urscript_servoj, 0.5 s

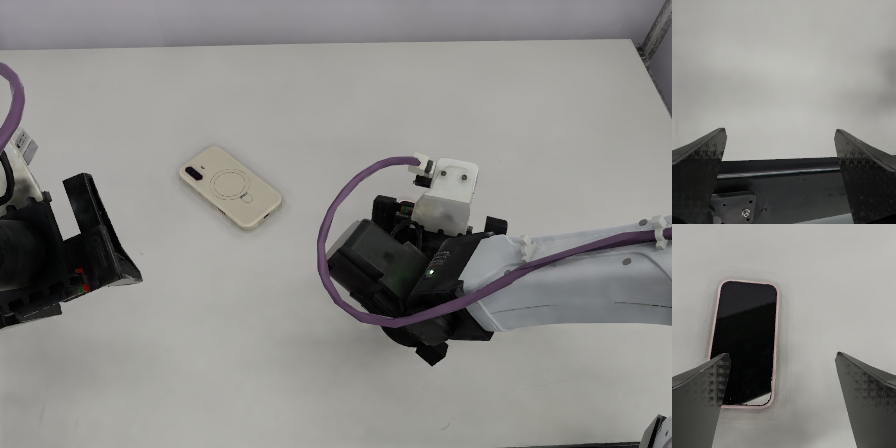R joints 55 95 47 -17 64 56, 293 -132 85, 84 -36 -40, -36 -93 10, 89. L joints -8 50 47 -48 7 -27, 213 240 168, 56 -19 -80, 17 -92 34, 89. Camera -108 24 707, 58 -5 -81, -5 -100 2
servoj([0.9654, 1.6636, 0.8260, -0.3051, 1.1092, 0.9815]) # right
rq_move(0) # right
servoj([-0.1408, 0.8773, 0.8201, -0.8460, 0.1245, -0.4764]) # left
rq_move(0) # left

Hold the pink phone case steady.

servoj([0.9734, 1.8045, 0.9038, -0.1785, 1.1969, 1.0121]) # right
